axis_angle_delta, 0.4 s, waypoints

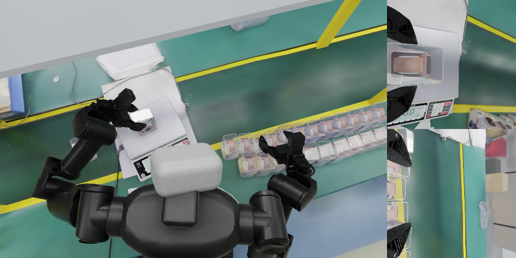R 379 -344 246, 81 20 -56, 25 -97 2, 92. L 422 211 225, 30 -49 -82, -86 -51 0, 67. Camera -33 -26 1284, 37 1 -93, 5 -100 1

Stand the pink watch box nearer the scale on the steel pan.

left position: 0.1 -1.1 -0.8; rotation: -0.04 -0.08 -1.00 0.4; gripper: 5.5
